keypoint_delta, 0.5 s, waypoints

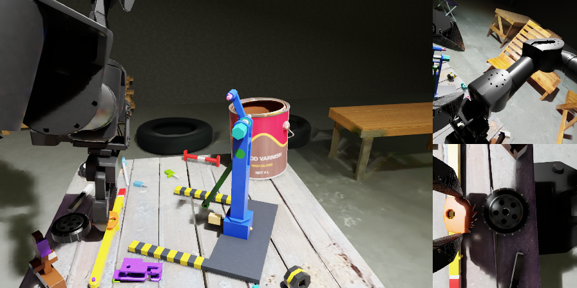R -238 439 568, -12 99 1, -10 -2 100, 58. L -182 41 618, 30 50 -81, -68 71 18, 64. Camera 467, 0 41 91, 100 0 0

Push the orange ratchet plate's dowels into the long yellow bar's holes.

R492499500514501543521503462 L500500500497503501503496500
